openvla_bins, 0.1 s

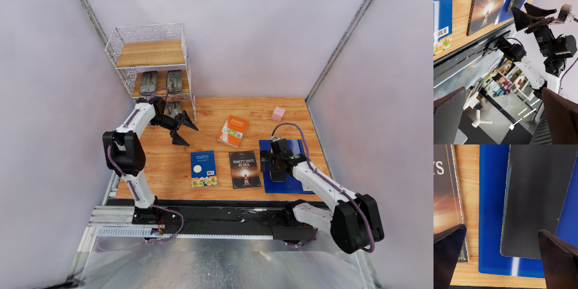R 278 113 861, 2 3 100, 100 -3 -2, 83. L -117 -38 786, 84 34 41, 52 -74 -44, 83. Camera 864, -1 -51 -86

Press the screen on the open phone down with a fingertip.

126 128 131 128 127 127 255 128 128 128 128 128 128 255
